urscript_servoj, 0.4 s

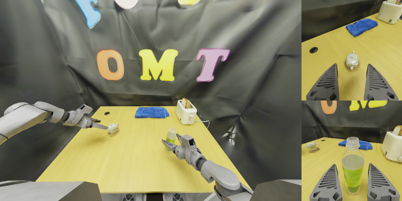R joints -120 -10 -1 -145 -1 -29 15, 270 -117 115, 84 35 -42, 38 -92 0, 111. L joints 86 66 -21 -104 -31 46 -52, 372 398 142, 50 -40 -77, -62 -79 0, 103. Base. Camera -118 26 648, 86 -1 -50, -1 -100 1
servoj([-2.0909, -0.1779, -0.0193, -2.5276, -0.0108, -0.5019, 0.2662]) # right
rq_move(19) # right
servoj([1.5055, 1.1562, -0.3587, -1.8123, -0.5393, 0.8111, -0.9078]) # left
rq_move(36) # left
set_base([0.000, 0.000, 0.0000])

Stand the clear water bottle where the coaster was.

servoj([-2.0886, -0.1797, -0.0179, -2.5303, -0.0106, -0.5064, 0.2660]) # right
rq_move(48) # right
rq_move(32) # left
set_base([0.000, 0.000, 0.0006])
